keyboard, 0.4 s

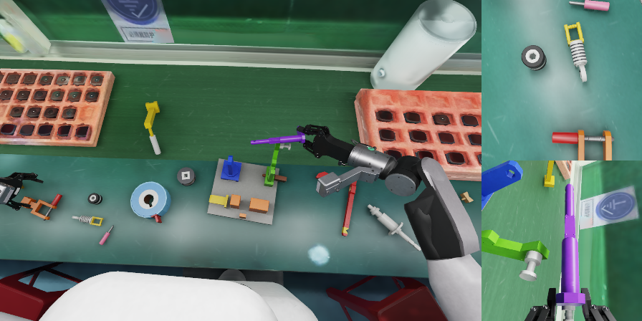R 165 623 291, -75 36 56, -6 -88 48, 26. L -637 760 162, 26 97 -2, -32 7 -94, 70. Camera 841, 0 94 33, 100 0 0

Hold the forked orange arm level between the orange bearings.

R> x16 L> a21 f2 s23 k3 e2 j2
